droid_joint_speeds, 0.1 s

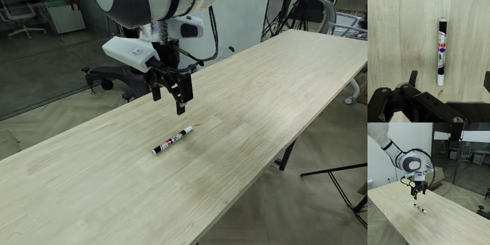R joints 29 39 -23 -108 23 142 83, 622 73 122, -1 0 -100, 100 -1 -1, 88. Camera 279 338 409, 58 -53 -62, -70 -71 -4

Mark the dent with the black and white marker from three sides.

done
